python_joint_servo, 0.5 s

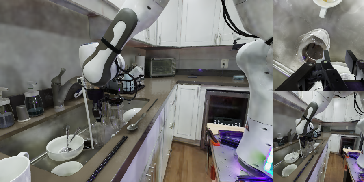R joints 31 34 -29 -111 7 145 -27, 640 5 -4, 7 -19 -98, -48 85 -20, 32. Camera 239 534 278, 35 -91 -23, -93 -36 0
arm.servo_j([0.538, 0.601, -0.505, -1.938, 0.117, 2.539, -0.466])
arm.gripper.move(0.032)

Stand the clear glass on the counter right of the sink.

arm.servo_j([0.511, 0.625, -0.475, -1.889, 0.129, 2.545, -0.485])
